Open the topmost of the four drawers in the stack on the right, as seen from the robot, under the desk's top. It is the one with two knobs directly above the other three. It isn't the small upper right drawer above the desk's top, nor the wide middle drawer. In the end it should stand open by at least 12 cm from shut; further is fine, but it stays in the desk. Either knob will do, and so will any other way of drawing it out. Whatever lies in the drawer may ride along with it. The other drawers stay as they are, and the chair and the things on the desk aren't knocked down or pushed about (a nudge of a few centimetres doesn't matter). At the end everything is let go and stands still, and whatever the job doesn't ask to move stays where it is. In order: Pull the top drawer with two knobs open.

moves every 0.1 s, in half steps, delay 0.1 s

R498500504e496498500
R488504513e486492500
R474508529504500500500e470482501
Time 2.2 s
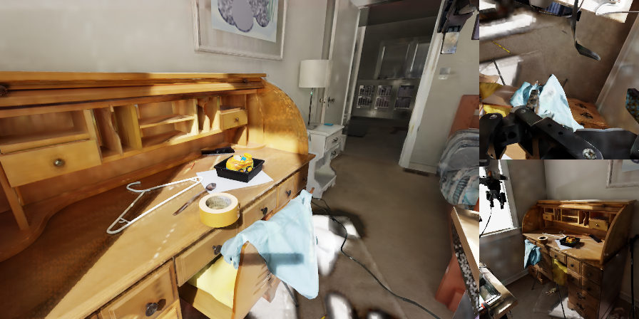C521 R600495356496599487469487406084e706441304

R458514551506500501500e445470502
R443520574510500501500e421458503
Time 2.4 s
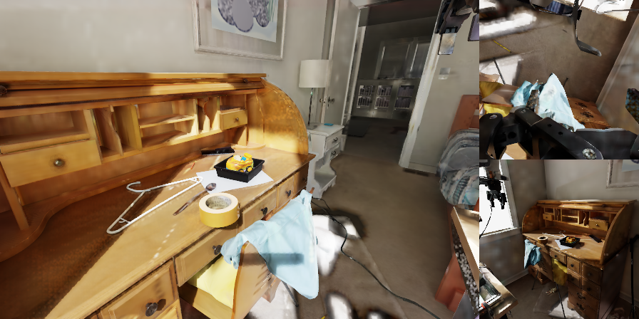C521 R598496358495599488468487406084e704440305

R430528599512498499500e394448508
R418536619512496497500e371440519
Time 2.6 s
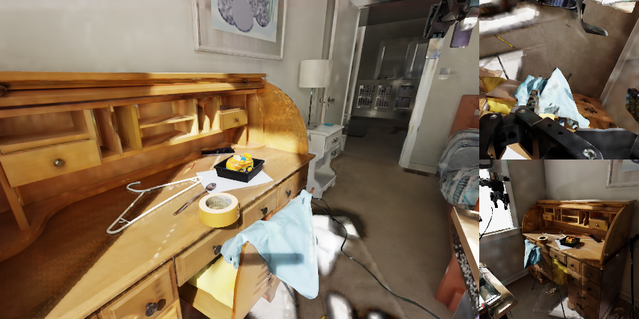C521 R594498363494599491468490406084e699437305

R409548638512494497500e353438537
R403562656510492497500e338440558
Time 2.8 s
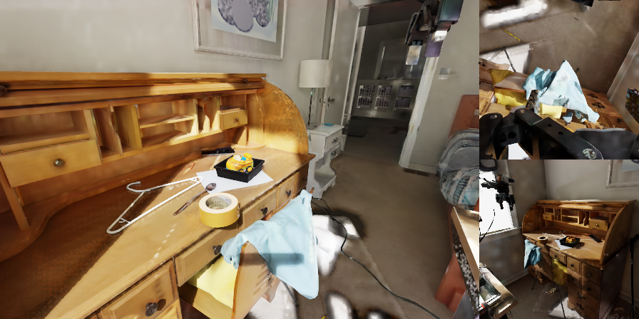C521 R588502371494600495468493406084e691433306

R402580672508490499500e329446583
R402598686506490501500e327458607
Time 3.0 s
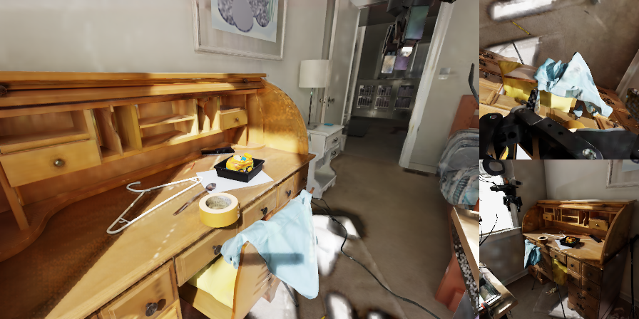C521 R582507383494600499469497405084e681429310

R405618694506488503500e330472631
R410636701503486506500e339490656
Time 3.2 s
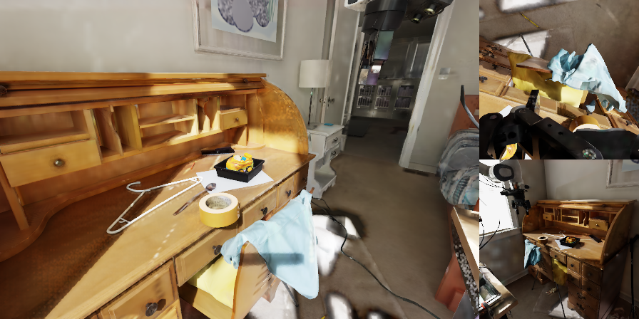C521 R576515396493600502470499404084e670427317

R420652702501486510500e354510678
R430668703498486516500e374532697
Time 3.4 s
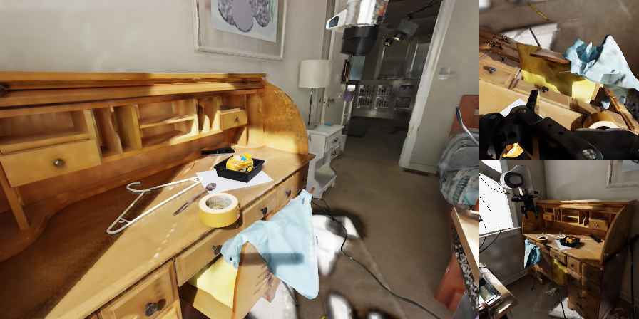C521 R571526410491600503473500404084e660426327

R442678703498488520500e397554708
R459630648498492516500e433548657
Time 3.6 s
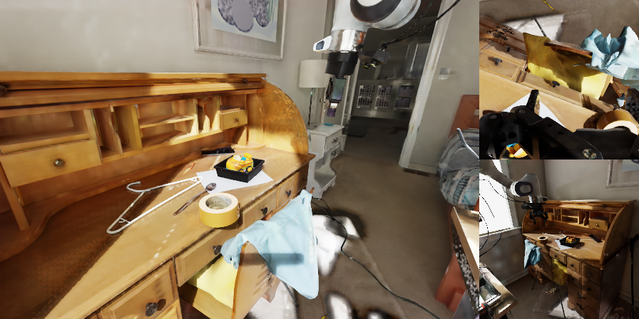C521 R568539424488599503475500403084e652429340

R465632643497494522500e457564664
R471636646501496528500e482580669
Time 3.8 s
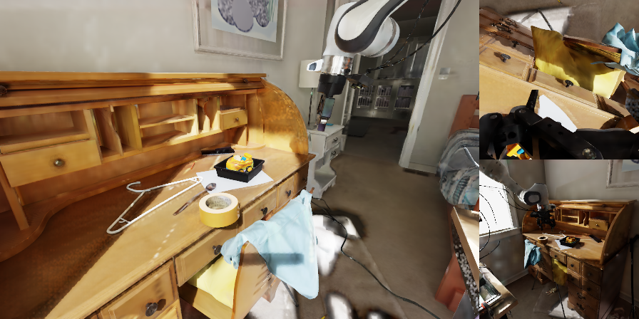C521 R567551434485599502476499403084e647432352

R482654659504500535500e501602683
R497672667503504541500e522624694
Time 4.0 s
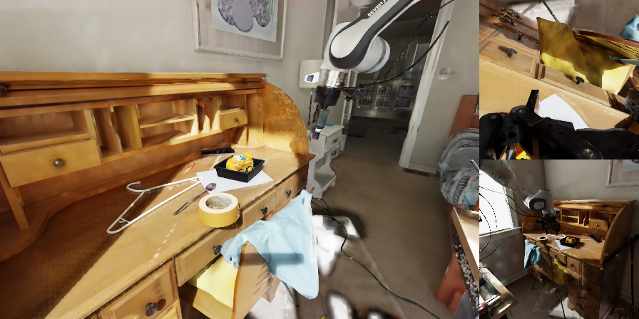C521 R567560444478598504476499403084e647438363

R509678666505510543500e544644692
R519670663509514543500e564658677
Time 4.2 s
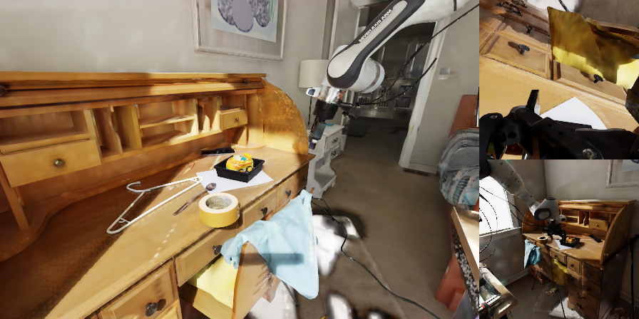C521 R569574455470595506474498403084e649446376

R530656657513520544500e581666654
R539638648515524542500e592668629
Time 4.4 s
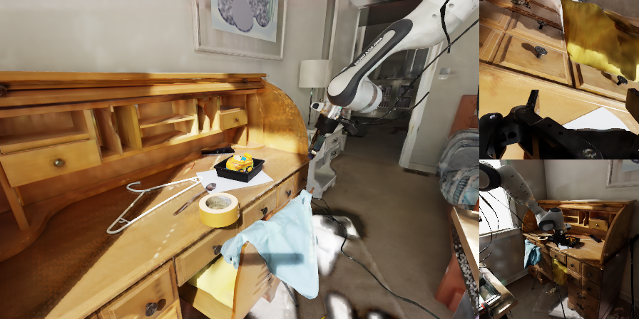C521 R573587466462592510469497405084e654456387

R552622639517530540500e599668604
R562608628518532536500e599662580
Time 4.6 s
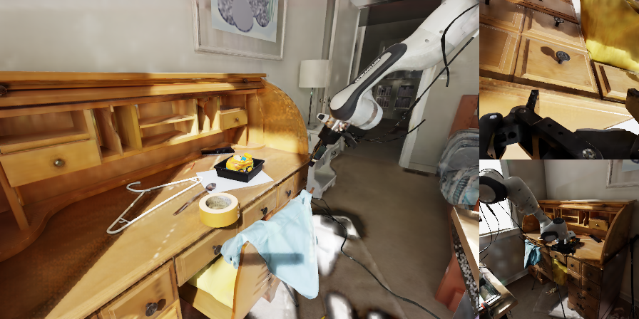C521 R578597475455588516463498407084e660467396

R571596619518534532500e598656560
R574584605519534528500e590646543
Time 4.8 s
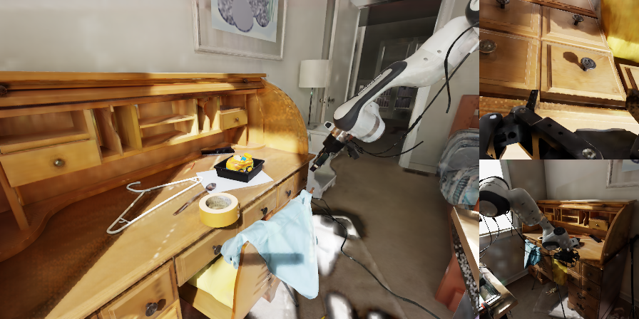C521 R585605482450583523455498411084e668478401

R574572593517534524500e579632527
R569560579516532518500e569616516
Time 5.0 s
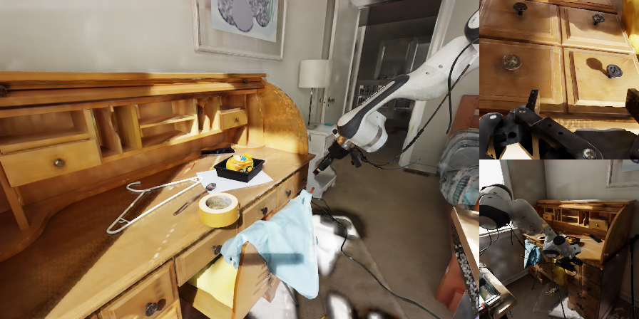C521 R592611488448580531447498415084e674487403

R559548565515526514500e553598508
R544536551513520510500e540578505
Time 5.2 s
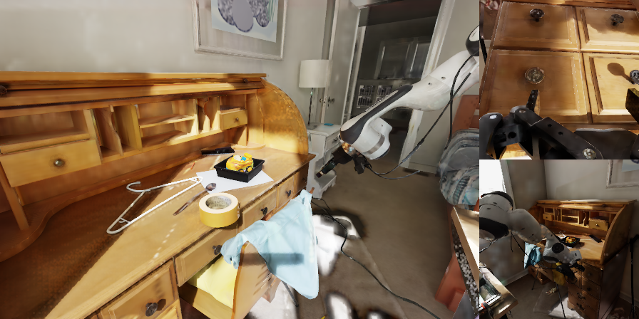C521 R598615493448577537441499419084e679494404

R528520539509516509500e526556501
R511506529505510507500e512536501
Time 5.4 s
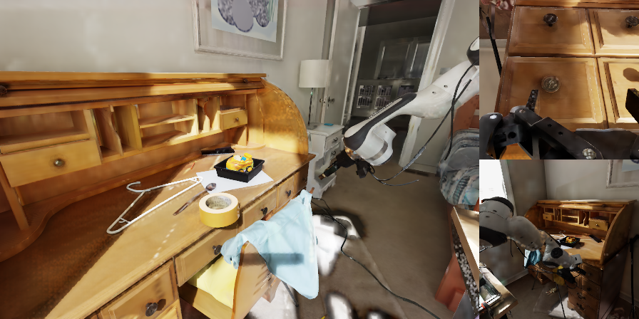C521 R601619495449575541438500422084e682498404

R499496524505506505500
R494492519504504504500
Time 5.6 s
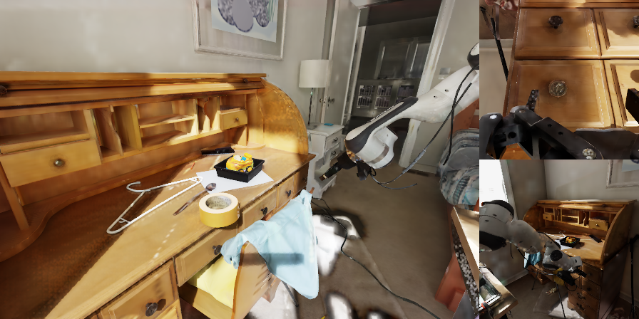C521 R602619496449575542437500423084e682500404

R494490515
R496494514
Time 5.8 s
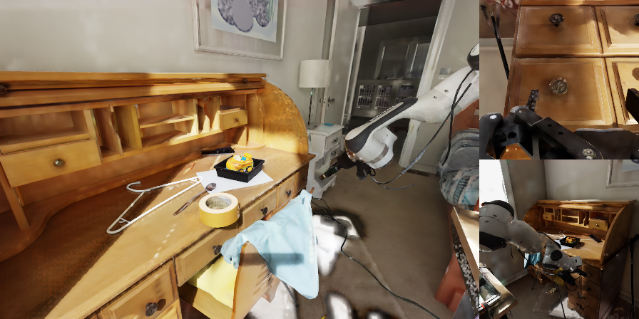C521 R601619496448574542436499423084e682500404

R499496512
R499498510
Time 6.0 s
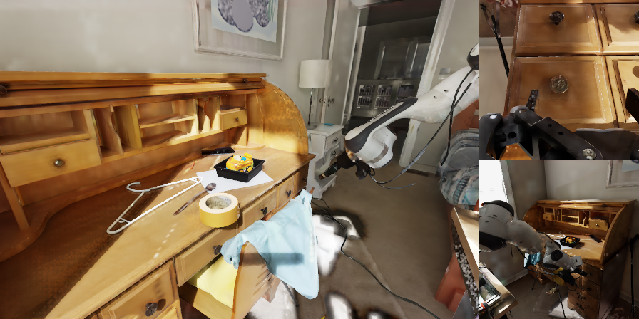C521 R601618497448574543436500423084e682500404

R499498506
hold
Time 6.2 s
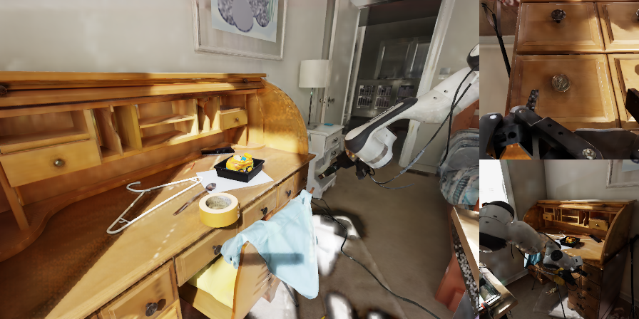C521 R601618497448574544436500424084e682501404

hold
hold
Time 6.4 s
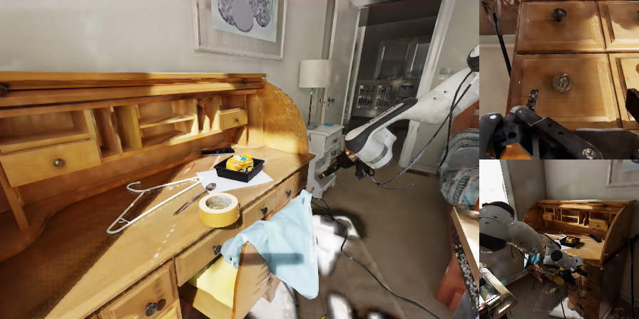C521 R601618498448573544435500424084e683501404

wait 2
R488514517
R476528533
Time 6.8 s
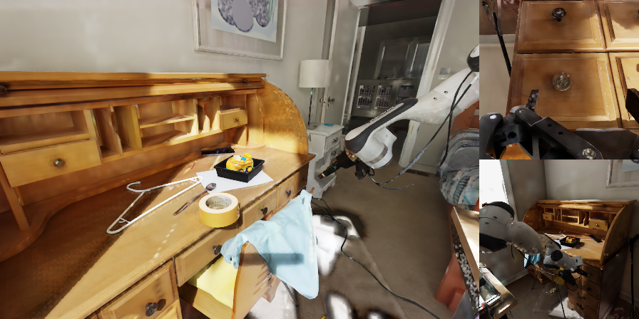C521 R601618498448573544435500424084e682502404

R460544552500498498500
R446558562
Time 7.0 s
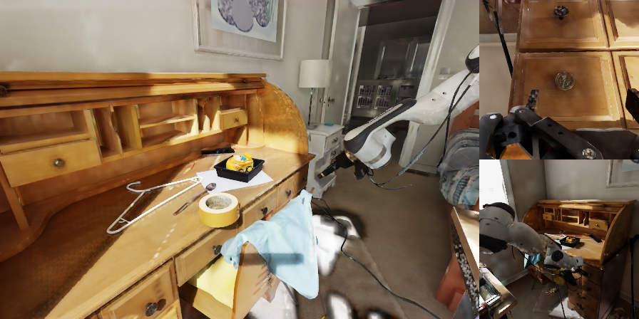C521 R599619501448573545435500424084e680504405

R451558561
R452562565
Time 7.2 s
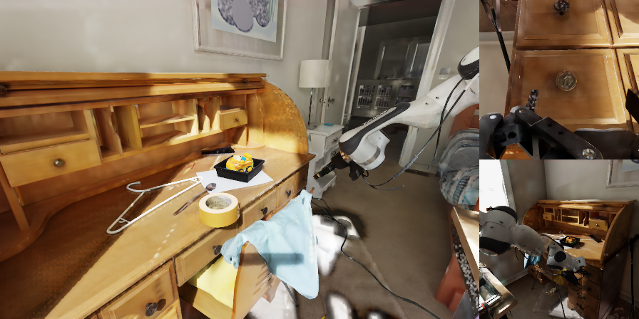C521 R595622504447572544435499424084e676509406

R454564567
R457560561
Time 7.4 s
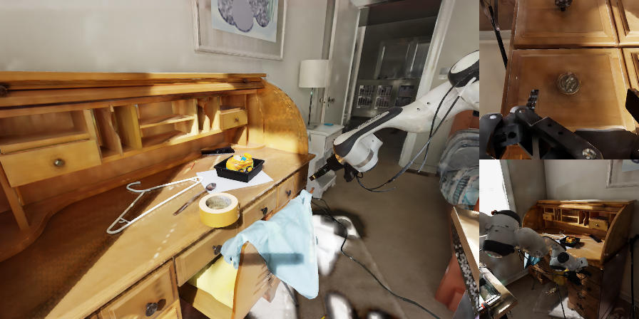C521 R592626508447572544436500423084e672514406

R459554556
R467542542
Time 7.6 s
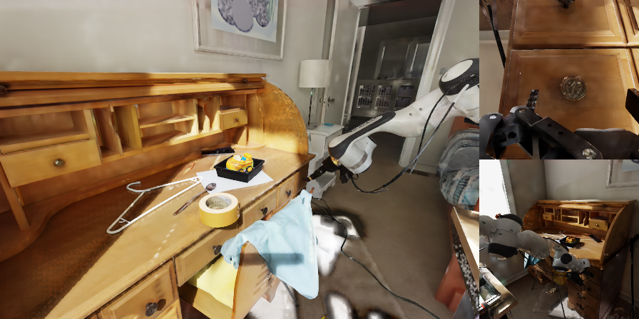C521 R589630511447573544436500423084e667519406

R476530531
R487520523498498496460
